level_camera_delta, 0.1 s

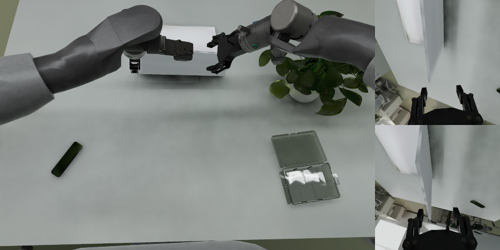R 79 584 427, -52 81 27, -2 30 -95, 59. L -131 575 424, -19 86 47, -1 48 -88, 59. Camera 858, 2 93 36, 100 -2 0

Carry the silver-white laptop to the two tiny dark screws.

R500491486500500500501 L488490489501500501501
